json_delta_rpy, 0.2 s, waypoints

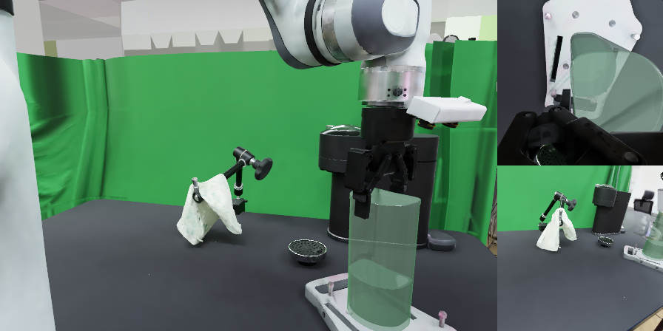R 406 -291 212, -2 0 -100, -80 59 1, 78. Camera -127 -261 388, 92 33 -20, 33 -94 0

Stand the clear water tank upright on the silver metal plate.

{"arm": {"position": {"x": 3.6, "y": -5.0, "z": -8.0}, "rotation": {"roll": 0.3, "pitch": -0.8, "yaw": 0.8}, "grip": 0.45}}
